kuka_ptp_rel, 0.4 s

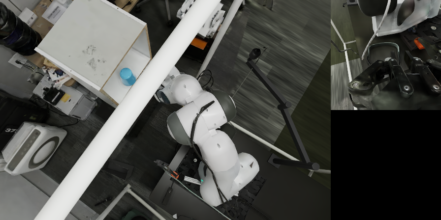R joints -17 37 -14 -123 -5 97 -12, 202 -188 40, -85 28 -44, 31 95 1, 25. Camera 278 40 1224, 10 -14 -99, -82 -58 0

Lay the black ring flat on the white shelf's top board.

PTP_REL {A1 -0.20, A2 -0.04, A3 -0.05, A4 -3.37, A5 -0.21, A6 3.63, A7 0.07}
GRIP(26.3)
